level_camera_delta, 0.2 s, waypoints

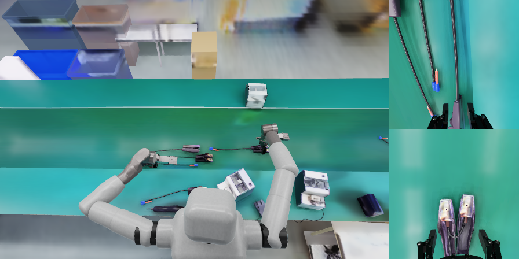R 420 1277 675, 8 99 9, 3 9 -100, 69. L -271 1219 553, -1 96 28, -10 28 -96, 30. Camera 1312, -2 84 55, 100 3 0

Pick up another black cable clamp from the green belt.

R499491500500500500501 L499513503500500500501
